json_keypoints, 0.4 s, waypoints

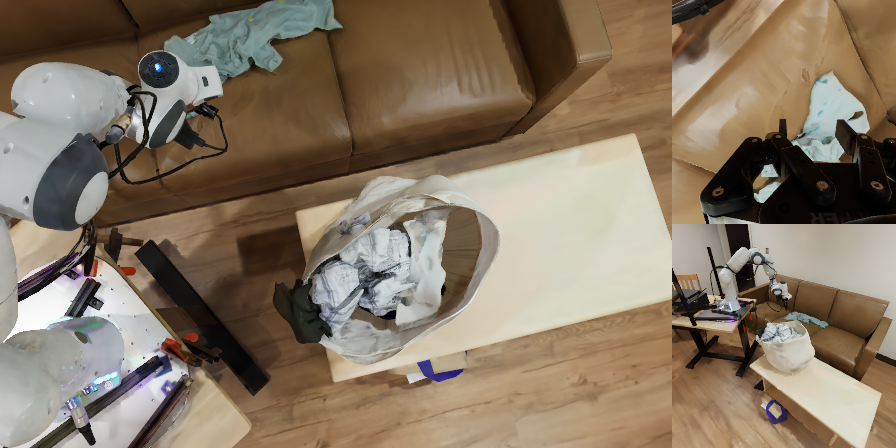R 512 310 -63, 7 20 -98, -31 94 17, 58. Camera 445 -265 1080, 10 11 -99, 73 -68 0
{"arm": {"points": [503.8, 285.5, 54.3, 523.7, 273.6, -69.7, 499.8, 346.4, -56.1]}}

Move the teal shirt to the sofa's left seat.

{"arm": {"points": [535.3, 381.1, -123.1, 560.6, 378.2, -246.6, 536.7, 449.6, -228.9]}}
